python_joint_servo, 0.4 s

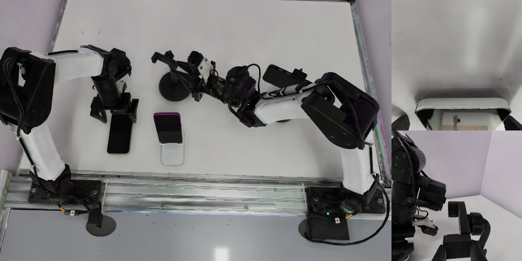R joints 54 122 63 60 -10 -4, 317 83 189, 44 90 1, 90 -44 7, 24. L joints -22 110 63 -57 9 -21, 238 279 17, -27 -6 -96, 0 -100 6, 94. Camera -143 17 886, 37 2 -93, 3 -100 -1
right.servo_j([0.937, 2.127, 1.097, 1.045, -0.170, -0.071])
right.gripper.move(0.024)
left.servo_j([-0.380, 1.923, 1.104, -0.988, 0.161, -0.365])
left.gripper.move(0.094)

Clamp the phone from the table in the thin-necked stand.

right.gripper.move(0.013)
left.servo_j([-0.394, 1.931, 1.101, -0.979, 0.158, -0.383])
left.gripper.move(0.095)
